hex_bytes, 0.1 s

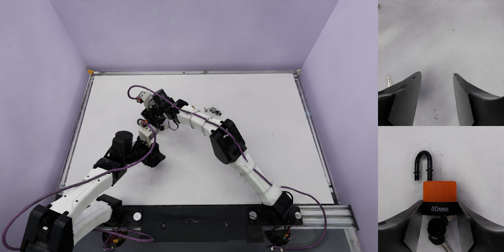R -188 920 583, -66 68 31, 46 5 89, 46. L -133 851 384, 67 52 53, 71 -25 -66, 43. Camera 953, -1 86 51, 100 2 0

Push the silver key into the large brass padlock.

7FD7FD7FD800800800FDC7C17BD80083880B81F83B
